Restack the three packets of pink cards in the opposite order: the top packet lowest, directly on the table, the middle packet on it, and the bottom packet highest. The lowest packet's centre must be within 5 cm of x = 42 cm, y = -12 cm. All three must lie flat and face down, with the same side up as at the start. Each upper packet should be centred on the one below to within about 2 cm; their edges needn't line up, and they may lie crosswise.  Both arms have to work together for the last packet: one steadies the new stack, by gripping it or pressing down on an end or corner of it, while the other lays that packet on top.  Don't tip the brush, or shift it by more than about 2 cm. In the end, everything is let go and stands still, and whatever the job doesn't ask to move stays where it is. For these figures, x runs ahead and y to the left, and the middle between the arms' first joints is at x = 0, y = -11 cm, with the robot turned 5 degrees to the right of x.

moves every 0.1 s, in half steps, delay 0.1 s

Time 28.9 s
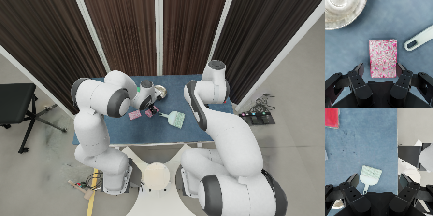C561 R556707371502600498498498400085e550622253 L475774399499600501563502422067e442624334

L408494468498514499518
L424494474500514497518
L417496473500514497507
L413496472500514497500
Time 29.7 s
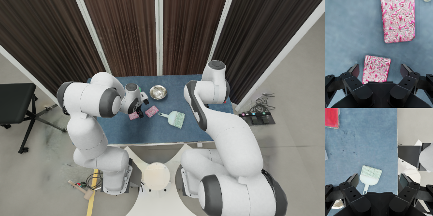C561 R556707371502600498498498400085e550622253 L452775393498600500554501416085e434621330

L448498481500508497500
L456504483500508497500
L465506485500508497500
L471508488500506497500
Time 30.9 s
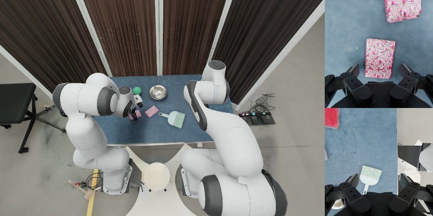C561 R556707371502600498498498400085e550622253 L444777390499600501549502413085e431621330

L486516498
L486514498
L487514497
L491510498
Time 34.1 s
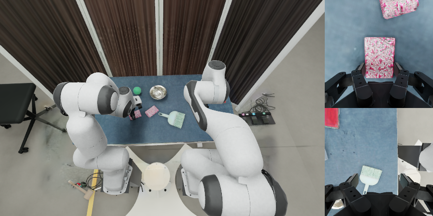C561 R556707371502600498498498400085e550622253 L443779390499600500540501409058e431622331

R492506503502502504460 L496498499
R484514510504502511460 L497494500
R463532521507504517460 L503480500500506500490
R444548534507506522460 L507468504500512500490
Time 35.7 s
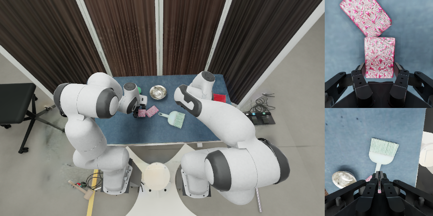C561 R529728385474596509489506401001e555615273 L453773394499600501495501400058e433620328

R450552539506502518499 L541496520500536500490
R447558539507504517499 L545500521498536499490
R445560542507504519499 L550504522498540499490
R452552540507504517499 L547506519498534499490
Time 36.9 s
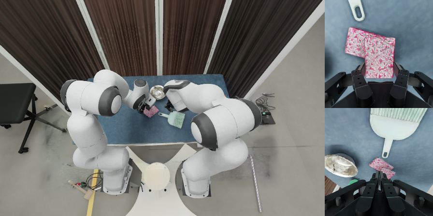C561 R504750396448583520481511402001e546615307 L468772400499600501442500418058e435623333

R456560541508504509499 L541510514498536499490
R452564537506504511499 L533510510497532497490
R450564536505504512499 L526510509497526497490
R451560532507502514499 L522510508500524497490
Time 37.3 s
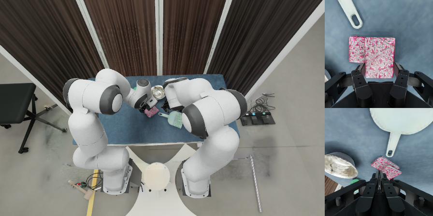C561 R498757399444579523478512403001e541618316 L470773401499600501430500428058e435624335

R464550527505502510499 L518508507500518497490
R473546525505502507499 L516504509500510497490
R478540523505502504499 L516502509500506497490
R477534520505502504499 L518502510
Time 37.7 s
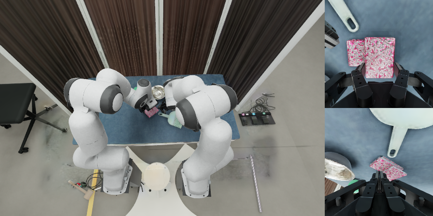C561 R493763401440576525476512404001e536622323 L471774400499600501425499434058e435625336

R480532517505502504499 L516502509
R481530515 L516502509
R485528514 L515502507
R487526515 L510502506
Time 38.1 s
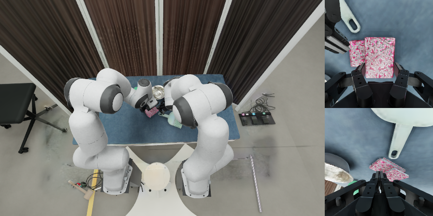C561 R491767402439575526475513404001e534624327 L472774401499600501424500435058e435625336

R487526515 L505502504
R487526512
R490522512
R491518511
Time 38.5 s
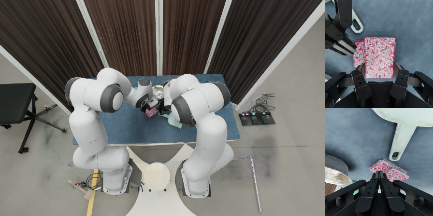C561 R490769403438574526475513404001e533626329 L473775402500600501424500435058e435626338

R494514510
R494510510
R495510509
R495510506
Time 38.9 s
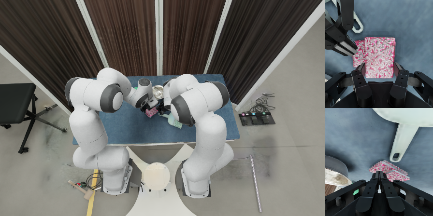C561 R490770403438574526475513404001e533626330 L473775402500600501424500435058e435626338

R496508505
R497506503
hold
hold
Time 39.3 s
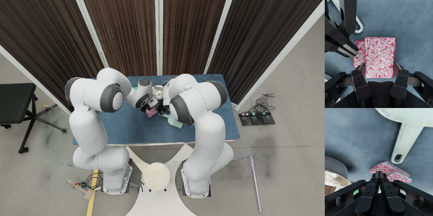C561 R489771404439574527475514404001e532627331 L473775402500600501424500435058e435626338

hold
R501496498
R501496498
R501496498
R501496498
R501496498
R501496498
R501496498
R501496498
R501496498
R501496498
R501496498
R501496498
R501496498
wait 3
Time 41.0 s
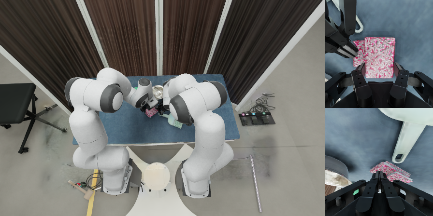C561 R489771404438574527475514404001e532627331 L473774402500600501424500435058e435625337

R503500497
R503500497
hold
hold
hold
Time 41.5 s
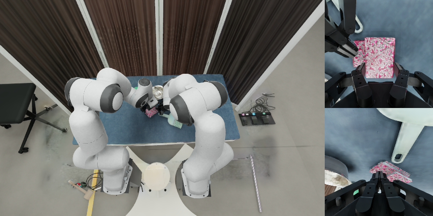C561 R489771404439574527475514404001e532627331 L473774402500600501424500435058e435625337

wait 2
R500506500
R500512500
R500514500
R502518501
R500520503
R500522503
R499524504
R499528504
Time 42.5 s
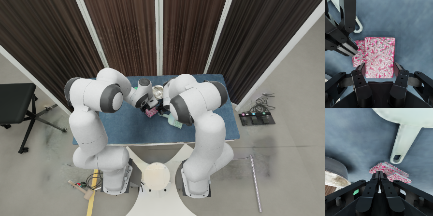C561 R489771403439574527474514404001e532627331 L473774402500600501424500435058e435625337

R499528504
R498530506
R496526507
R496524507
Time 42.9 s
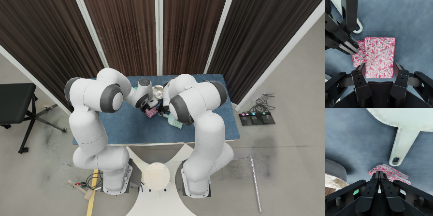C561 R490772403439575527474514404001e532628331 L473774402500600501424500435058e435625337

R495520509
R496518510
R495518512
R495518512
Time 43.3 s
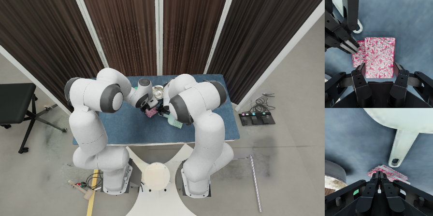C561 R490773403439574527475514404001e531628332 L473774402500600501424500435058e435625337

R496518510
R496518510
R498518509
R499518507
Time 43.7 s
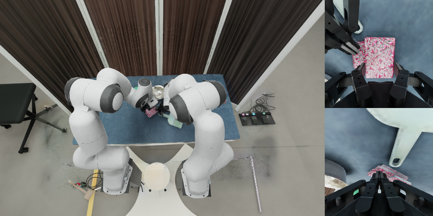C561 R489773403438574527475514404001e531628332 L473774402500600501424500435058e435625337

R500518506
R500518506
R500518506
R500518506 L504504501
R500518506 L509508502
R500518506 L507508504
R500518506 L509512505
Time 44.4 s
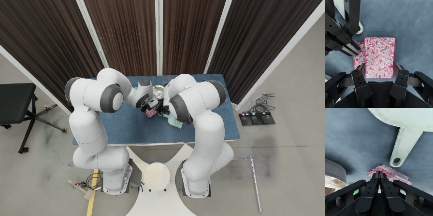C561 R489773403438573527475514404001e531628332 L474774401500600501423500436058e435625337

R500518506 L511518509
R500518506 L509520511
R500518506 L508522512
R500518506 L508522512
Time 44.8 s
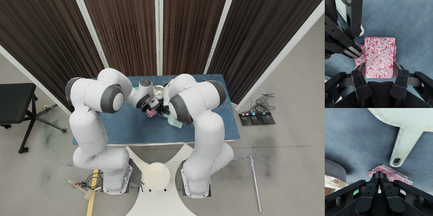C561 R489773403438573527475514404001e531628332 L475774401500600501423501436058e436625337

R500518506 L507522514
R500518506 L505522512
R500518506 L504522514
R500518506 L504522514
R500518506 L504522514
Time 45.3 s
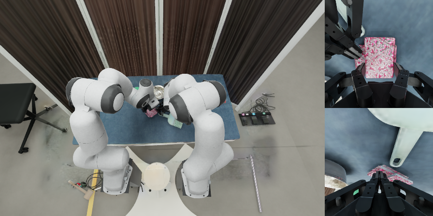C561 R489773403438573527475514404001e531628332 L475774401500600501423501436058e436626337

R500518506 L504520514
R500518506 L505516512
R500518506 L502510510
R500518506 L502506507
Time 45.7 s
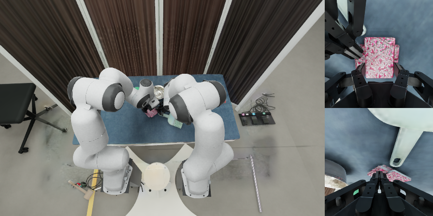C561 R489773403438573527475514404001e531628332 L475776402500600500424500435058e436627339

R500518506 L502506507
R500518503 L500506506
R500518500 L499506502
R500518500 L499506502500500500514
R500518500 L499506502500500500511
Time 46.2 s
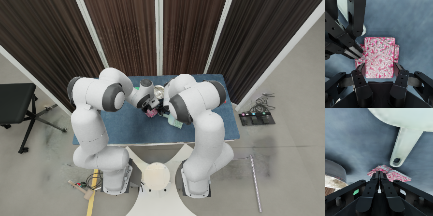C561 R489773403438573527475514404001e531628332 L475776402500600501424500435058e436627339

R500518500 L499506502500500500511
R500518500 L499506502500500500506
R500518500
R500518500
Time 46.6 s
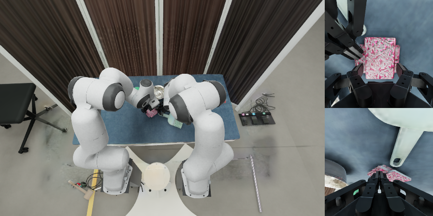C561 R489773403438573528475514404001e531628332 L475777402500600500424500435069e436627340

R500518500
R500518500
R500518500
R500518500
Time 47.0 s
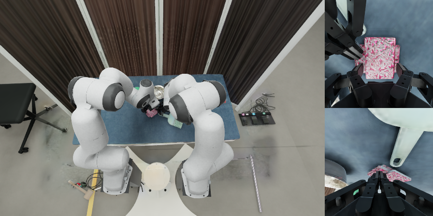C561 R489773403438573528475514404001e531628332 L475777402500600501424500435069e436627340

R500518500
R500518500 L498490499
R500518500 L498480499
R500518500 L496452499500500500516
R500518500 L494422500500500500516
R500504500 L489396504500500500516
R500492500 L482376506500502500505
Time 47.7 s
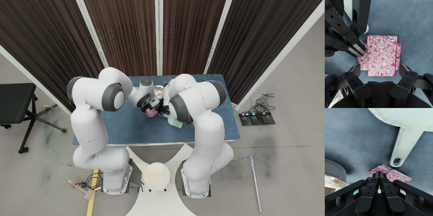C561 R489773403438573528475514404001e531628332 L475773404500600501425501434085e436626337

R500492500 L481396497
R512456495 L478406494
R525420493 L481418491
R546400487498500499540 L485436487496504499500
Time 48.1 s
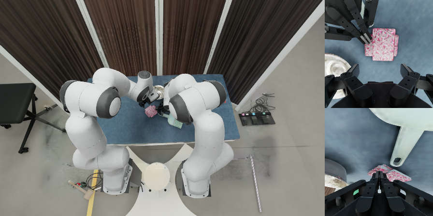C561 R489772404438573527475515404001e533627330 L473760408500600503425502434085e435621329

R561388479498500499540 L491448486496504499500
R569394467498502499540 L494458482496504499500
R558416463497502500540 L499468480494504498500
R550434461496502499540 L501472477494504498500
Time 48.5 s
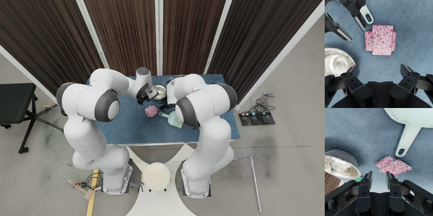C561 R496759405438573529475516405042e538622323 L471756409499600503425501434085e434620326

R541448462496500499540 L501476477494506498500
R536454465494498498530 L501476477496506499500
R533458468496500499517 L501476477497504497500
R528460471 L500476479497504497500
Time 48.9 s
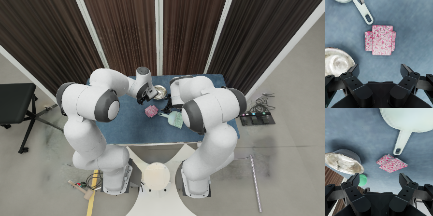C561 R501755403438573528475516404085e542619317 L472756409499600502425501434085e434619326

R525462471 L499478480
R522464472 L496484483
R524464473 L493492486
R524464473 L496500489
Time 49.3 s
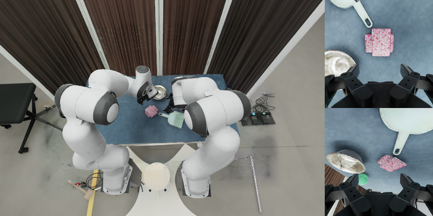C561 R503753402438573529475516405085e544618315 L472753407500600501424501435085e434618323

R519466475 L497504495
R514470475 L500506500
R511474475 L503504503
R508478475 L503502505
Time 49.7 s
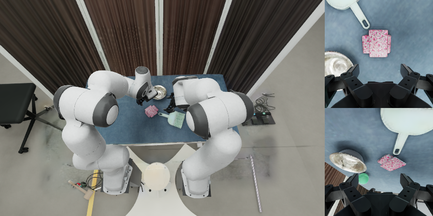C561 R505751402438573529474516405085e545617313 L471753406500600501424500435085e434618321

R508480475 L503502505
R508480478 L503502505
R507478482 L503502505
R505480488 L503502505
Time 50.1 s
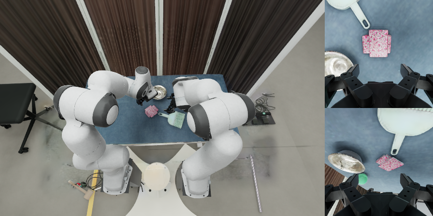C561 R506750400438574527475515404085e546616311 L471753406500600501424501435085e434618321

R502486494 L502504504
R500494497 L503504503
L503504503
R500506503 L502504501
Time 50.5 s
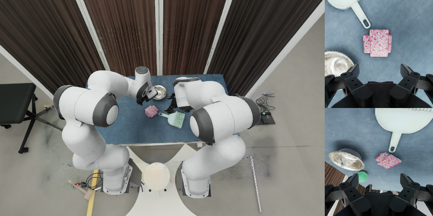C561 R506748398438573528474515404085e548615308 L471753406500600501424501435085e434618322

R500508503 L502504501
R499506504 L502504501
R499506504 L502504501
R499506504 L502504501
R499506504
R499506504
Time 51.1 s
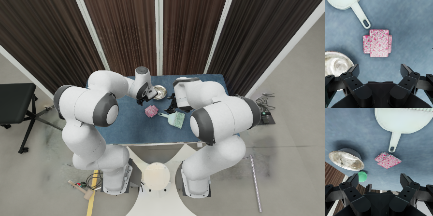C561 R506748398438573528474515404085e548615307 L471753406500600501424501435085e434618322

R499506504
R499506504
R500504506 L500498503
R499502507
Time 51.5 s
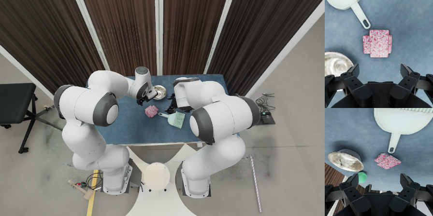C561 R506749398438574527475514404085e547616308 L471753406500600501424501435085e434618322

R499500504
hold
hold
hold
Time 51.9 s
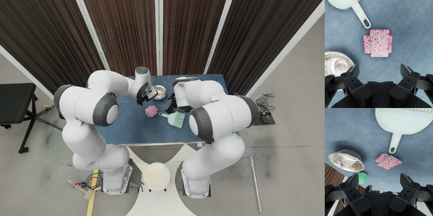C561 R506749399438574527475514404085e547616309 L472753406500600501424501435085e434618322

hold
hold
hold
hold
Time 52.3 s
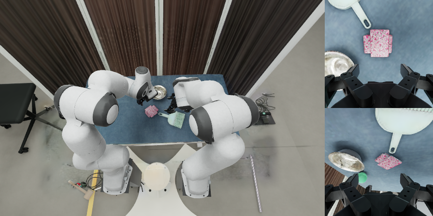C561 R506749399438574527475514404085e547616309 L472753406500600501424501435085e434618322

hold
hold
hold
hold
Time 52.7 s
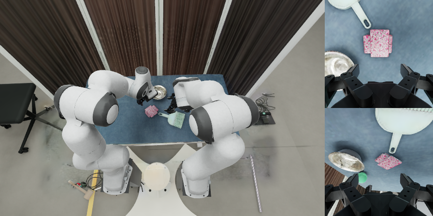C561 R506749399438574527475514404085e547616309 L472753406500600501424501435085e434618322

hold
hold
hold
hold
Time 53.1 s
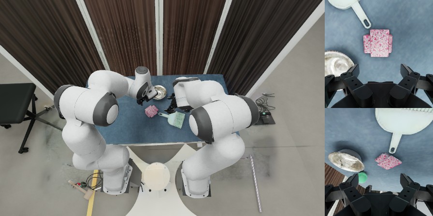C561 R506749399438574527475514404085e547616309 L471753406500600501424501435085e434618322

done
